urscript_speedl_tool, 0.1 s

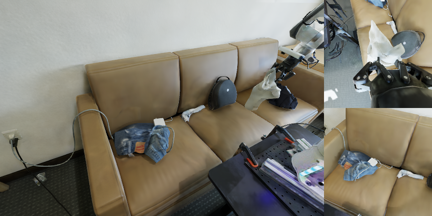R 741 471 845, -45 89 -10, -21 0 98, 54. Camera 835, 4 67 74, 100 -6 0

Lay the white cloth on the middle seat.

speedl(in_tool([0.006, -0.019, 0.144, 0.00, 0.00, 0.00]), a=5)
rq_move(216)
